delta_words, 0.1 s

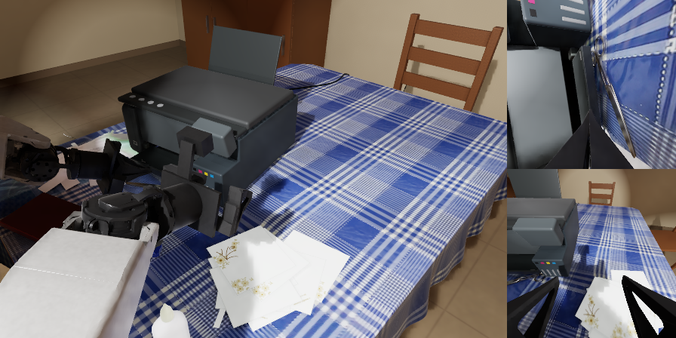R -47 351 449, 50 34 79, 85 -1 -53, 89. L -241 459 655, 77 43 47, -34 90 -27, 0. Camera 504, 0 57 82, 100 0 0

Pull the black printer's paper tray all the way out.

R right 0 tipaway 0 open 1 L left 4 up 11 away 1 tipaway 1
